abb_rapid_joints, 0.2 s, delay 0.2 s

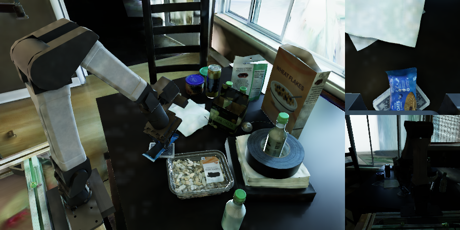R joints 13 97 42 -13 -2 -4, 288 69 48, 37 12 -92, 31 -95 0, 37. Camera 56 -397 634, 39 64 -66, 84 -54 -2
MoveAbsJ [13.0,97.2,42.5,-12.8,-1.8,-4.4], vmax, fine, tool0;
g_MoveTo 37.0;

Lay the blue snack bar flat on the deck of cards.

MoveAbsJ [12.7,96.6,41.4,-11.0,-2.2,-4.7], vmax, fine, tool0;
g_MoveTo 29.9;
